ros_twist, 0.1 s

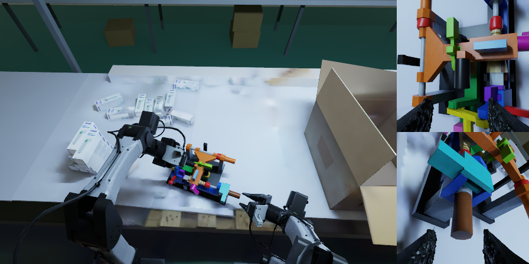R 239 -167 94, 52 79 -32, 73 -23 64, 41. L 348 86 205, 16 -60 -78, -87 29 -40, 48. Camera -53 -8 872, 62 3 -78, 4 -100 -1

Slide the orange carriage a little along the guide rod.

right_twist: {linear: {x: 0.000, y: 0.000, z: 0.000}, angular: {x: 0.00, y: 0.00, z: 0.00}}
right_gripper: {position: 0.042}
left_twist: {linear: {x: 0.000, y: 0.000, z: 0.000}, angular: {x: 0.00, y: 0.00, z: 0.00}}
left_gripper: {position: 0.049}
